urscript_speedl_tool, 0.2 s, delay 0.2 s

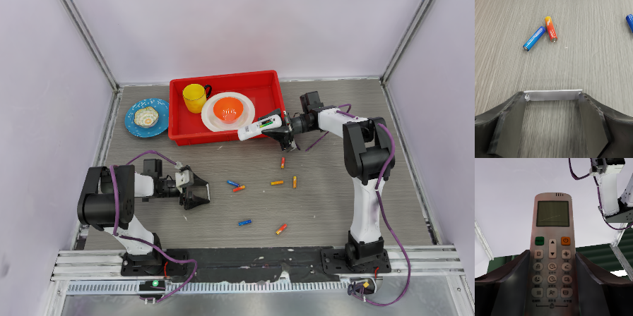R 57 773 565, -98 10 -17, 17 -1 -99, 47. L -142 923 405, 96 25 14, 14 0 -99, 61. Camera 947, -3 86 50, 100 4 0

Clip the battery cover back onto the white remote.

speedl(in_tool([0.000, 0.000, 0.000, 0.00, 0.00, 0.00]), a=5) # right
rq_move(151) # right
speedl(in_tool([0.001, 0.001, -0.001, 0.00, 0.02, 0.00]), a=5) # left
rq_move(95) # left
